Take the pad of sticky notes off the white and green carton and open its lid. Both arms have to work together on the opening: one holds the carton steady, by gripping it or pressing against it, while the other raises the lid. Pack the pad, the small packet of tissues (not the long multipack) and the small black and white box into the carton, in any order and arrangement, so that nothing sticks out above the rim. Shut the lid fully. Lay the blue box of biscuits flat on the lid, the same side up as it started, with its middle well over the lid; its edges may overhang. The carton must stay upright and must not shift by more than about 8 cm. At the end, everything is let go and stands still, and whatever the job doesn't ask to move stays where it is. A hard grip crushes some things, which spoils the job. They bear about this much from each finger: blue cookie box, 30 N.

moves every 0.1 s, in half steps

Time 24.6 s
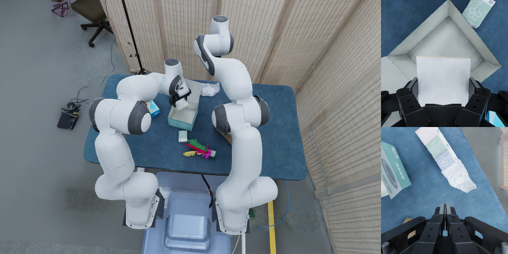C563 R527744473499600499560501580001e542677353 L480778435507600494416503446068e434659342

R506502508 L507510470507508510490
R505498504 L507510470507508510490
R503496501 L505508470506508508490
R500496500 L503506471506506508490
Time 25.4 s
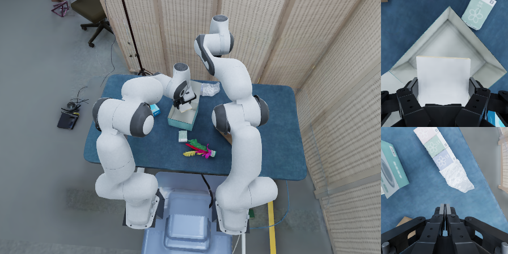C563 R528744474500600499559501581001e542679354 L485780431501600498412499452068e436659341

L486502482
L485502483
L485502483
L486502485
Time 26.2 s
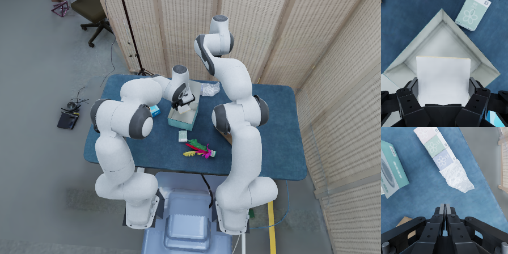C563 R528744474500600499559501581001e542679354 L483780429500600499412499452068e436658338

L504502503
L504502503
L504502503
L504502503
L504502503
L504502503
L504502503
L504502503
L505532504
L507562505
L507576505
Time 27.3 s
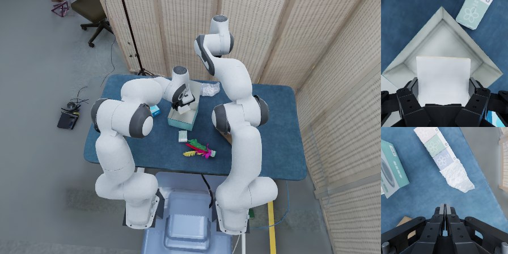C563 R528745474500600499559501581001e542679354 L483782429500600499412499453068e436658339

L506594504
L505600504
L505588506
L506590508
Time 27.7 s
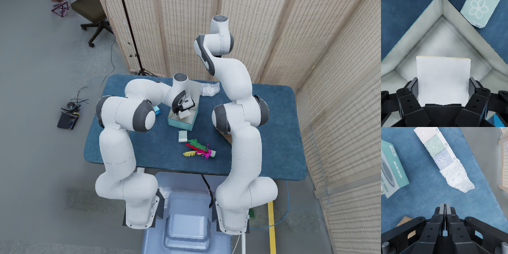C563 R528744474500600499559501581001e542679354 L484797429500600498411500454068e437664347

L507592510
L506582512
L507570514
L506560515
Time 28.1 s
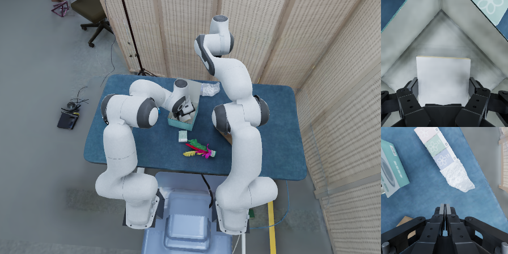C563 R528744474500600499559501581001e543678354 L484808429500600498411499454068e438669353

L505544518
L504532516
L504520516502496504517
L503514514502496504517
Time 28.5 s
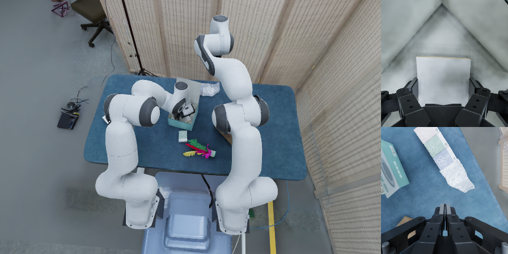C563 R528744474500600499559501581001e543678354 L484813429500600498411499454068e439672356

L503508514501496502517
L502506513503496501512
L497460504
L494416496
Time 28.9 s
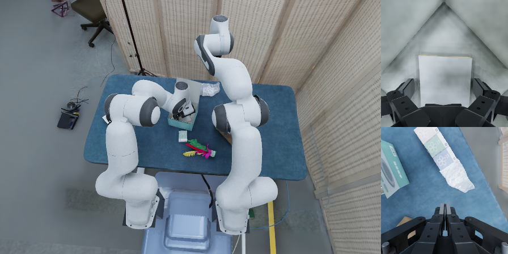C563 R528744474500600499559501581001e542678354 L485812430500600499411500454085e439671355

L493372495
L491338487
L478332480496494502500
L464342474495492503500
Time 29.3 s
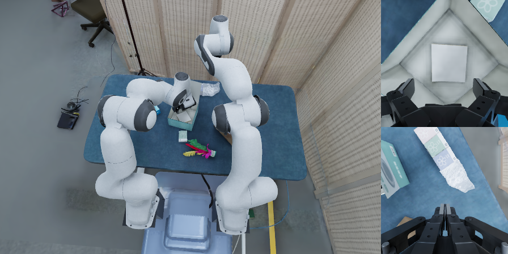C563 R528744474500600499559501581001e542678354 L485795433500600501412501453085e437664348

L435394470494478501500
L415442470493466499500
L425482471492468497500
L418504472492464497500
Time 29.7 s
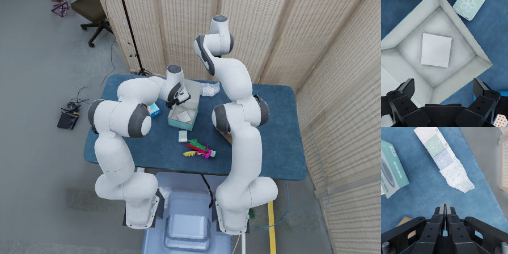C563 R528744474500600499559501581001e542678354 L476781432499600501417500444085e434657338

L417512475495458498500
L428508478496460497500
L424504483498458496500
L418502486498456496500
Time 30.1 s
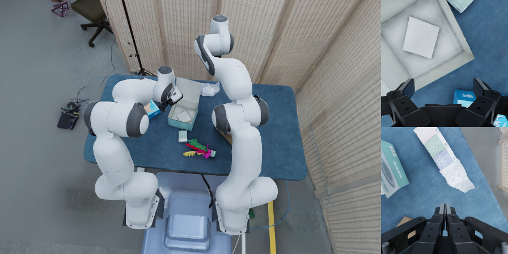C563 R528744474500600499559501581001e542678354 L463783431498600499428498431085e432657337

L427500485501460497500
L423500486501458497500
L421502486501456497500
L430502486500460496500
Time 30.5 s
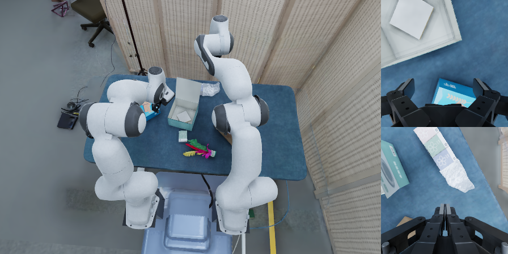C563 R528744474500600499559501581001e542678354 L451785432498600499442498419085e430656336

L424502487500458496500
L419504487500456496500
L428502487501458497500
L427502488501458497500
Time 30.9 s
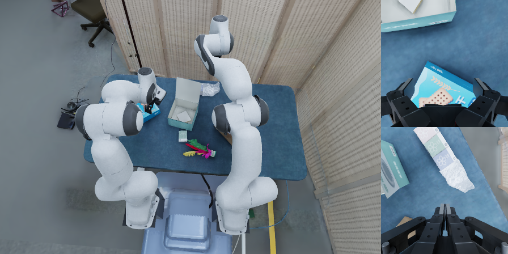C563 R528744474500600499559501581001e542678354 L436786432498600499459498409085e427656336

L425502489501456497500
L434502489500460496500
L427504490502458495500
L423506490502454495500
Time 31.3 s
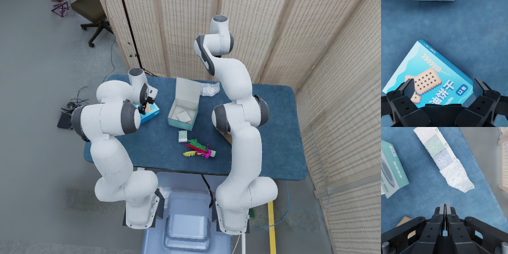C563 R528744474500600499559501581001e542678354 L426787432499600499474498403085e424656336

L433506492500458496500
L427508493500458496500
L426510495500456496500
L434510498500460496500
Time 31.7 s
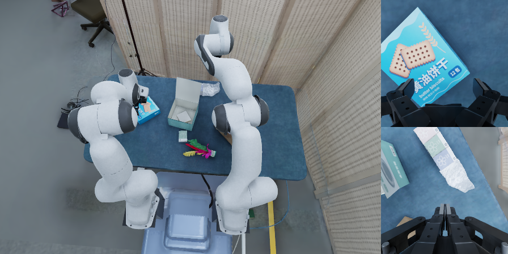C563 R528744474500600499559501581001e542678354 L412788431499600499495498400085e421656336

L428514501501458497500
L424516505503454496500
L435516509502458495500
L429516510502458495500
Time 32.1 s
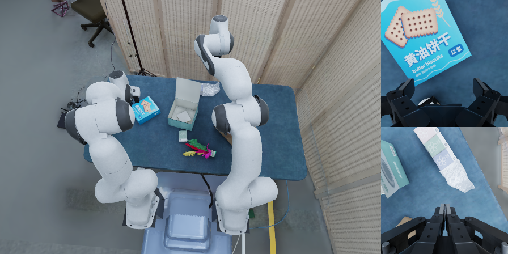C563 R528744474500600499559501581001e542678354 L400789429499600499514499401085e419657337

L421516513500456496500
L430514513500460496500
L425516516500458496500
L422516515500454496500
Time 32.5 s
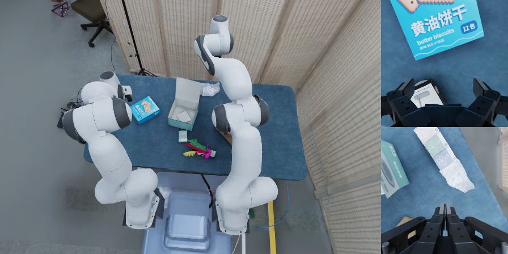C563 R528744474500600499559501581001e542678354 L388790430499600499532500405085e416658339

L431516515500458496500
L424516514500458496500
L427514515500458496500
L430514513500460496500
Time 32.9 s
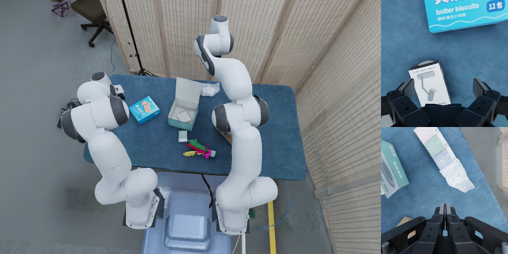C563 R528744474500600499559501581001e542678354 L376792430499600500549501413085e413660341

L453512513500470496500
L462510513499474494500
L471508513497476495500
L472508512497476495500
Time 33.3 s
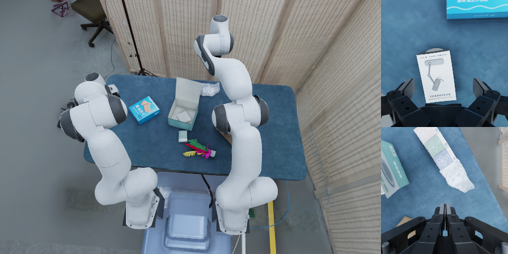C563 R528744474500600499559501581001e542678354 L368793431499600501558501418085e411662343

L473506509497478495500
L477506507497482495500
L480506508497482495500
L483506506497484495500
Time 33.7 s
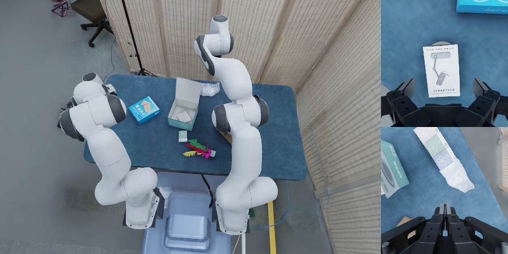C563 R528744474500600499559501581001e542678354 L365793431498600500562501422085e409663344

L484504508499484494500
L483504506499484494500
L489504505499486494500
L494502505497488495500
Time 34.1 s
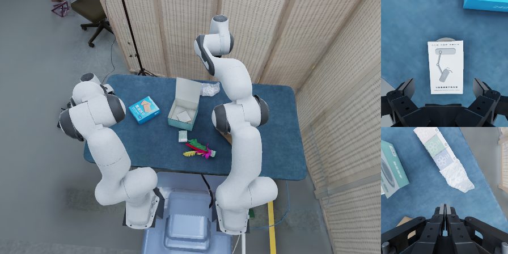C563 R528744474500600499559501581001e542678354 L362794431499600501566502425085e409664345

L501502506497492495500
L504502507497492495500
L504502507497492495500
L504502507497492495500
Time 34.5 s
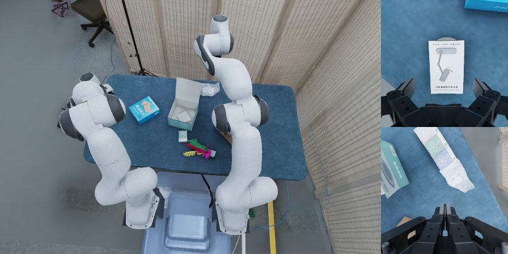C563 R528744474500600499559501581001e542678354 L362794431499600500567501426085e408664345

L503502505497494495500
L502502504
hold
hold
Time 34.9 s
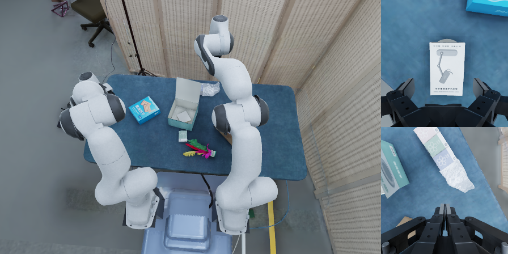C563 R528744474500600499559501581001e542678354 L362794432501600499569499428085e408665346

hold
hold
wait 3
L503526501
L504550503501502502500
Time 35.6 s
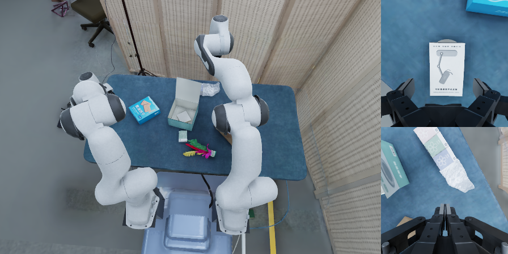C563 R528744474500600499559501581001e542678354 L362795432501600499569498428085e408666347

L505556504
L504562507
L502558508
L500550509
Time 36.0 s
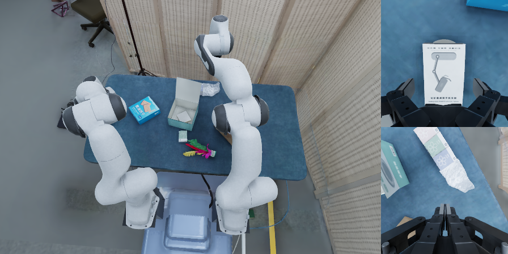C563 R528744474500600499559501581001e542678354 L363803431501600497569497427085e408669350

L500538509
L501530511504504500500
L501524511506504499500
L501522511507504501500
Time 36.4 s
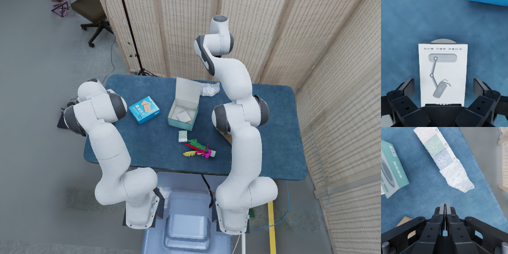C563 R528744474500600499559501581001e542678354 L363808430501600497569497428085e407671352

L501524511507504501500
L500524509504504500500
L502526508504504500500
L501520511506504499500
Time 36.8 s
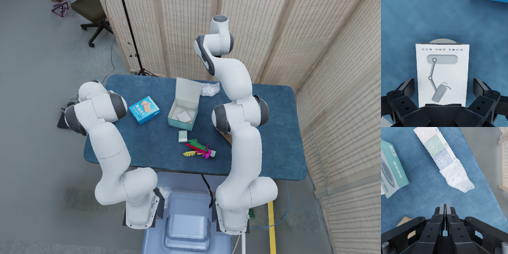C563 R528744474500600499559501581001e542678354 L363811430501600497569497428085e406672354

L501514511506504499500
L499508512506504499500
L499504512507504501500
L499502512507504501500
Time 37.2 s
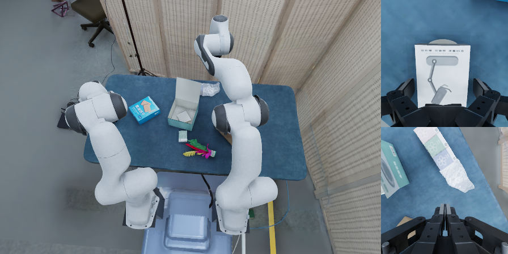C563 R528744474500600499559501581001e542678354 L363812430501600497569497428085e406673354

L499504512506504499500
L501504506
L499504503
hold
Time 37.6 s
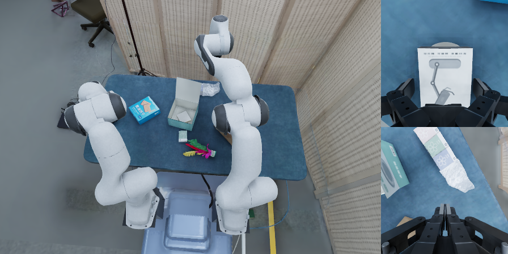C563 R528744474500600499559501581001e542678354 L363812432501600500568499427085e405673354

hold
hold
hold
hold
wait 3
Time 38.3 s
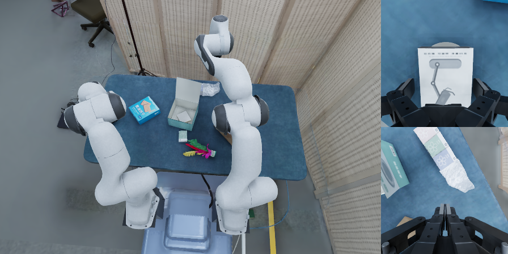C563 R528744474500600499559501581001e542678354 L363812432502600500568499426085e405673354

L499500498500500500460
L499500498500500500460
L499500498498500501460
L499500498499500503460
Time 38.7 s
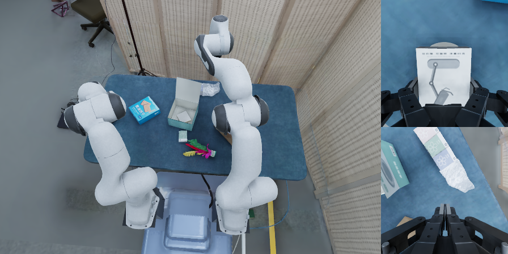C563 R528744474500600499559501581001e542678354 L363812432502600500568499427065e405673354

L499502498498500501460
L501502497498500501460
L505464497498500501460
L510426497
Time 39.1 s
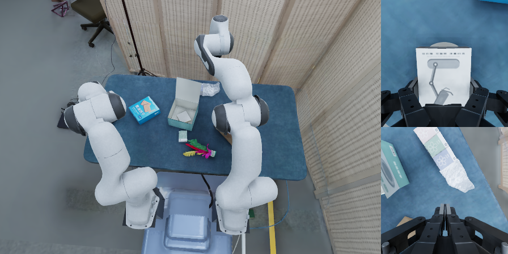C563 R528744474500600499559501581001e542678354 L363812432502600500568499427065e405673354

L535400498498514501490
L559384492498528501490
L587386485498542501490
L604398476496550502490
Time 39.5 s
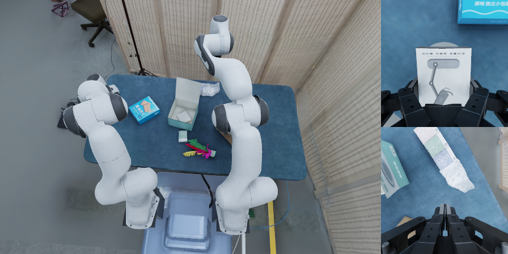C563 R528744474500600499559501581001e542678354 L371798435502600501558500418065e410666348

L614410468496556502490
L615418466495558503490
L608428465495554503490
L599436465495550503490
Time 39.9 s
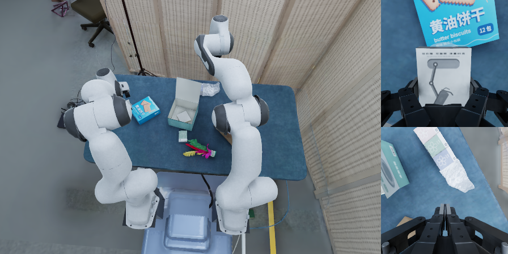C563 R528744474500600499559501581001e542678354 L386789435502600501537500407065e415660341

L578448467497542504490
L574456469497540504490
L575460471497542504490
L569466472496538505490
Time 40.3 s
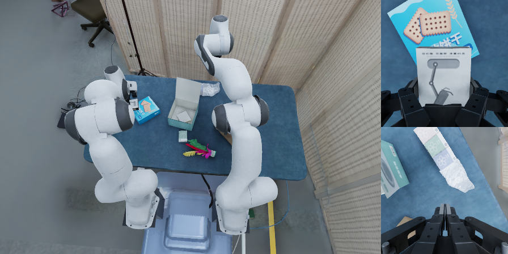C563 R528744474500600499559501581001e542678354 L401783434502600501514501401065e419656336

L576468472496538505490
L580470472496540505490
L574474473496538505490
L577478474497540504490
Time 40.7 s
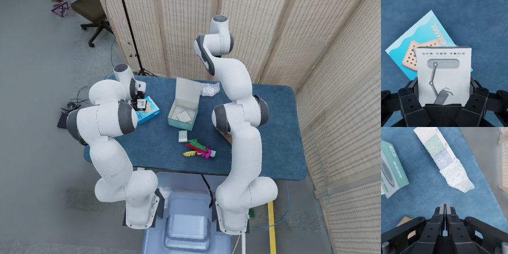C563 R528744474500600499559501581001e542678354 L414780434503600500496500400065e423655334

L579482475498540505490
L572484474498538505490
L578486476498540505490
L580486477498540505490
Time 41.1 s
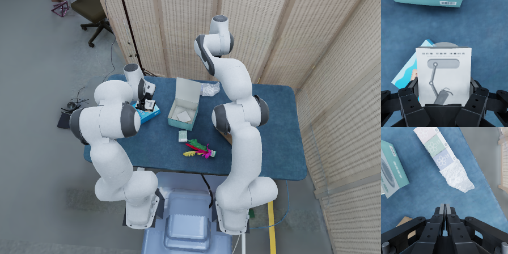C563 R528744474500600499559501581001e542678354 L426780433503600500479501402065e425654332

L572488479498538505490
L575488480499540507490
L575488480499540507490
L569488481499538507490
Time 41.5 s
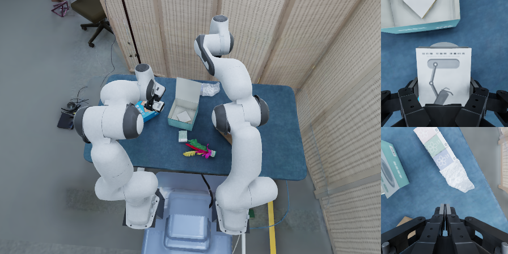C563 R528744474500600499559501581001e542678354 L439780432503600500461501408065e428654332

L572490483498540505490
L575490484498540505490
L568490488498538505490
L571490490499538507490
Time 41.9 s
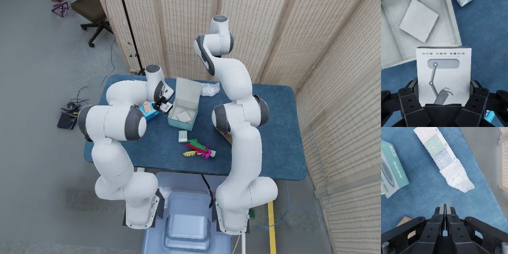C563 R528744474500600499559501581001e542678354 L454779430503600500443501418065e431654332

L576492495499540507490
L571492498499538507490
L577494501498540505490
L575496502496540506490
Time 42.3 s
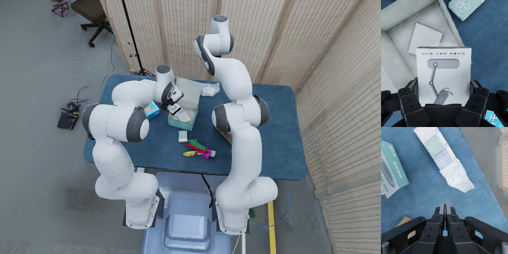C563 R528744474500600499559501581001e542678354 L465778429502600500430502428065e433654332

L570498505496538506490
L547500508496528506490
L538500508498522505490
L529500508498520505490
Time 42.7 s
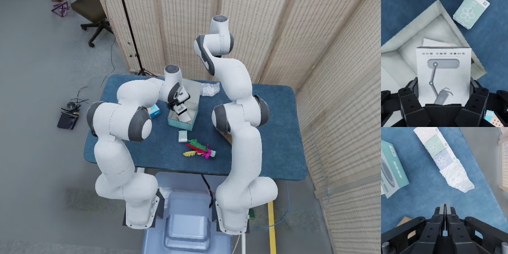C563 R528744474500600499559501581001e542678354 L476778429502600500420502440065e435655334

L526498507498520505490
L525498505498518505490
L522496504498516505490
L518496504498514505490
